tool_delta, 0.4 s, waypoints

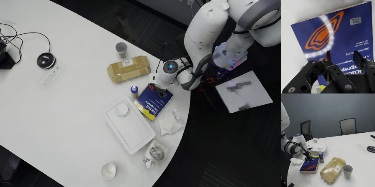R 118 998 295, -7 100 -7, 56 -2 -83, 50. Camera 1096, 0 96 28, 100 0 0

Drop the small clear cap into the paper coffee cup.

R559650530498488474500
